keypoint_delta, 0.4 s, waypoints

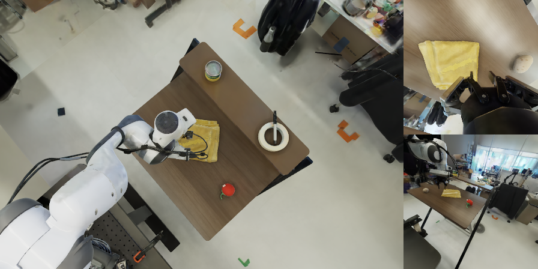R -106 1114 200, 0 100 7, -99 -1 13, 50. Camera 1160, 0 98 18, 100 0 0

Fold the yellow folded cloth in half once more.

R513516515498500504506501501
